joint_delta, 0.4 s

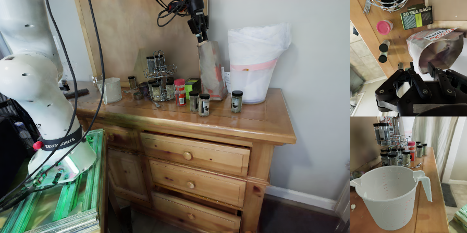R joints 0 9 21 -96 -15 112 85, 621 179 300, 19 -12 -98, 85 52 10, 38. Camera 216 -591 348, 26 85 -45, 94 -33 -9

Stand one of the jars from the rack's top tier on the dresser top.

R516408522430541473404521
